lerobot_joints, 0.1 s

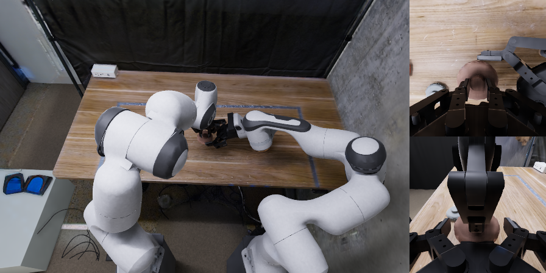R joints -65 72 68 -133 4 157 -154, 502 -6 101, 0 92 -40, 100 1 2, 85. L joints -43 17 16 -126 -8 143 -65, 501 3 116, 1 -1 -100, -1 -100 1, 25. Camera -157 15 1114, 54 -1 -84, 2 -100 2
{"right_j1.pos": -64.9, "right_j2.pos": 72.2, "right_j3.pos": 67.5, "right_j4.pos": -133.2, "right_j5.pos": 4.5, "right_j6.pos": 157.4, "right_j7.pos": -153.7, "right_grip.pos": 100, "left_j1.pos": -42.8, "left_j2.pos": 17.4, "left_j3.pos": 16.4, "left_j4.pos": -125.9, "left_j5.pos": -8.1, "left_j6.pos": 143.0, "left_j7.pos": -65.2, "left_grip.pos": 30}

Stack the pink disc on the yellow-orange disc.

{"right_j1.pos": -64.2, "right_j2.pos": 74.4, "right_j3.pos": 67.0, "right_j4.pos": -132.0, "right_j5.pos": 4.3, "right_j6.pos": 157.0, "right_j7.pos": -153.0, "right_grip.pos": 100, "left_j1.pos": -42.9, "left_j2.pos": 17.4, "left_j3.pos": 16.4, "left_j4.pos": -124.5, "left_j5.pos": -8.0, "left_j6.pos": 141.1, "left_j7.pos": -65.7, "left_grip.pos": 0}
